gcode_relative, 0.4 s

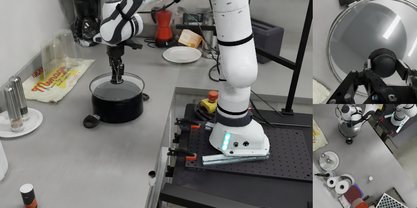R 494 -229 192, 1 -1 -100, -57 82 -1, 47. Camera 91 1143 947, 14 -84 -53, -99 -16 0

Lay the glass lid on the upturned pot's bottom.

G91 G1 X5.4 Y-14.2 Z-2.8 A0.0 B0.0 C0.0 S7.8
